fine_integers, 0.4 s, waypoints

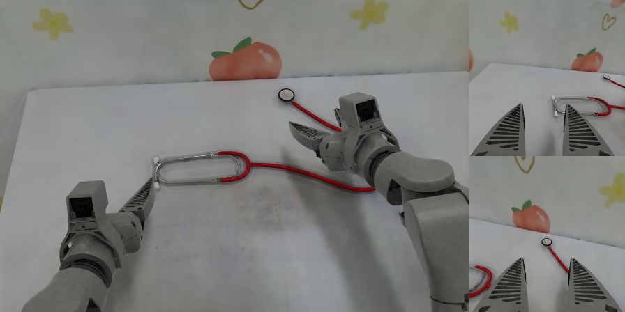R 590 -216 82, 80 22 -56, 27 -96 0, 85. L 467 139 84, 85 -8 -53, -4 -100 9, 78. Camera 31 -21 828, 55 -4 -84, -7 -100 0
58959,-21557,8237,-26426,-3705,-14050,8526,46685,13884,8369,26621,174,14750,7803

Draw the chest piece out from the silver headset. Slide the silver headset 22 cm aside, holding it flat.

70249,-19717,5775,-26149,-5463,-12769,7575,51849,9497,5358,27328,-1493,14225,6551
